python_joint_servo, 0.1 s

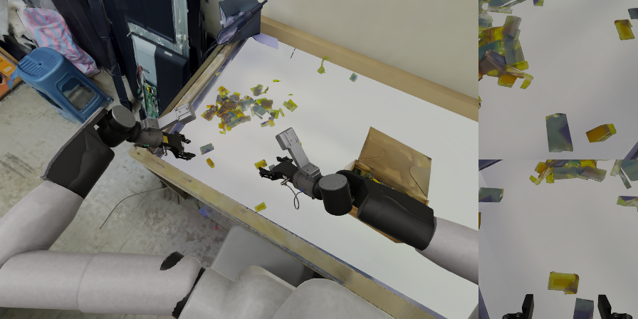R joints 97 16 -104 -104 119 28 -26, 367 183 72, 24 62 -75, 87 -48 -12, 65. L joints -77 116 88 -108 -45 25 -58, 292 456 51, 37 -34 -87, -68 -74 0, 49. Camera 108 162 747, 31 17 -94, 49 -87 1
right.servo_j([1.687, 0.284, -1.819, -1.813, 2.079, 0.488, -0.458])
right.gripper.move(0.065)
left.servo_j([-1.348, 2.020, 1.544, -1.885, -0.777, 0.445, -1.019])
left.gripper.move(0.049)

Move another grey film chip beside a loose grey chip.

right.servo_j([1.747, 0.190, -1.889, -1.814, 2.151, 0.480, -0.555])
left.gripper.move(0.050)
